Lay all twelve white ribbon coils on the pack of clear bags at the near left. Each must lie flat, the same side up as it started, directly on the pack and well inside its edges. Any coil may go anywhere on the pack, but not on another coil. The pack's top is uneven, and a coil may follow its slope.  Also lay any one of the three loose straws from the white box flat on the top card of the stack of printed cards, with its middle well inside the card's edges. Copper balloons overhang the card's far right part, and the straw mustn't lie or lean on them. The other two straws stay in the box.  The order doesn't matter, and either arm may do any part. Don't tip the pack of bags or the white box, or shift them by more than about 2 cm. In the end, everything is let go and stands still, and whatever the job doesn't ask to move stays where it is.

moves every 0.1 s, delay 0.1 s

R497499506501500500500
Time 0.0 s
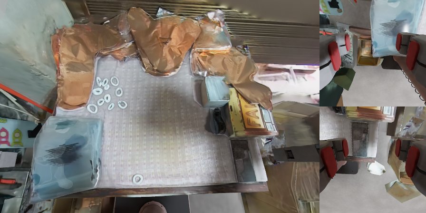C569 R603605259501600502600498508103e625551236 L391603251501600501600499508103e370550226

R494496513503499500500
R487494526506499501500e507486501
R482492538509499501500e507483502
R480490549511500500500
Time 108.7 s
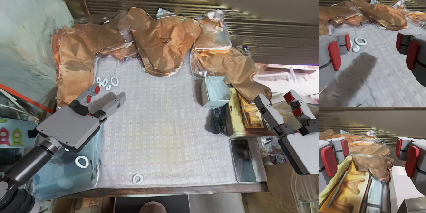C569 R609616310485519597599502515106e654576162 L455637324539541583592492461106e373594191

L515497515
L506499507
L502499502
hold
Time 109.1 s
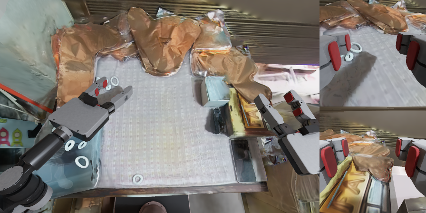C569 R609616310485519597599502515106e654576162 L459636328539541582592491461106e378593197

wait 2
L500506500499500499500
L500511500
L499515501
L500518500
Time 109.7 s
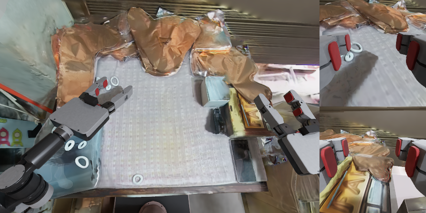C569 R609616310485519597599502515106e654576162 L459639328540541582591491460106e380595196

L500514500
L500510500
L500507500
L499507500
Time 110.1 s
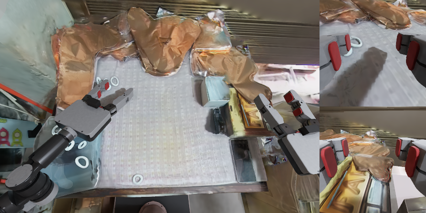C569 R609616310485519597599502515106e654576162 L459644328539541582591491461106e383597194

L498504496
L496501492
L495501488
L495502487
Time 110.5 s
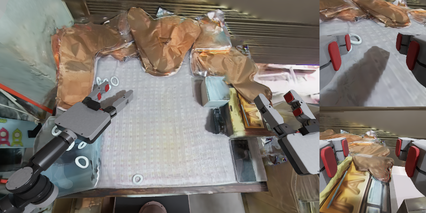C569 R609616310485519597599502515106e654576162 L458644325540540582591491460106e383598191

L495502487
L495501487
L495501487
L495501488
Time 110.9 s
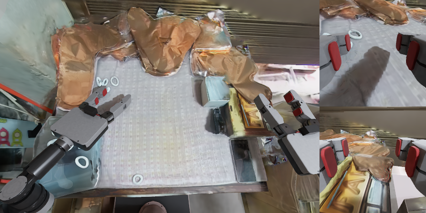C569 R609616310485519597599502515106e654576162 L456645320540540582591491460106e379598187

L497495494
L499488498
L494486504502500502500
L488487510504500503500
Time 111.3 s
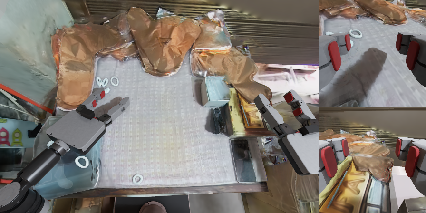C569 R609616310485519597599502515106e654576162 L455641319540540583591491461106e377598185

L478492518507500503500
L470496523510500504500
L474500518507499504500
L482501512504498502500
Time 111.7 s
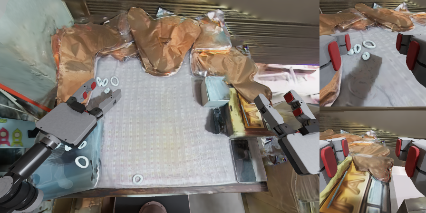C569 R609616310485519597599502515106e654576162 L444639326537533587592502460106e380600183

L493499506
L497501501
hold
hold
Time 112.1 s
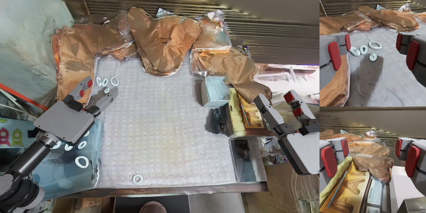C569 R609616310485519597599502515106e654576162 L443638328536532588592503461106e385601181

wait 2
L500504502500500500460
L501509504500500500460
L502513506500500500480
L502516506500499500474
L502513505500499500507
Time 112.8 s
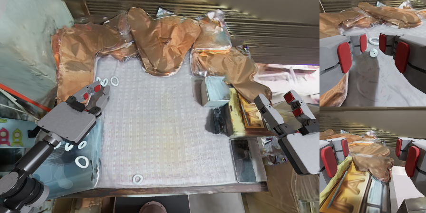C569 R609616310485519597599502515106e654576162 L443644329536532588592504461041e392602181

L501509504
L500507502
L500506501
L500505501
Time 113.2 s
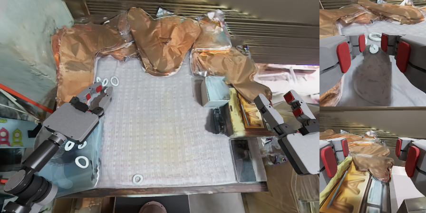C569 R609616310485519597599502515106e654576162 L443648330536532588592504461039e400603181

L500505501
L500503500
hold
L499500500500500500478
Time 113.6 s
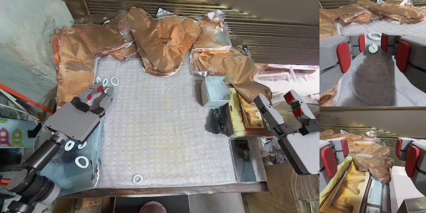C569 R609616310485519597599502515106e654576162 L444648331536532588592504461040e402603182

L500500500500500500481
hold
hold
hold
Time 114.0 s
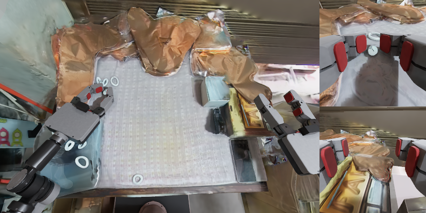C569 R609616310485519597599502515106e654576162 L444648331536532588592504461020e402603182

hold
hold
hold
hold
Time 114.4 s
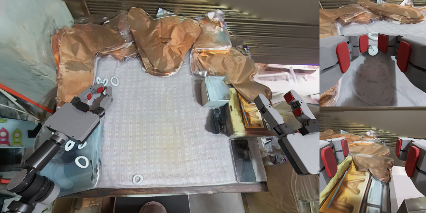C569 R609616310485519597599502515106e654576162 L444648331536532588592504461019e401603182

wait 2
L500496500
L500492500
L500484500
L500477499
L501478498
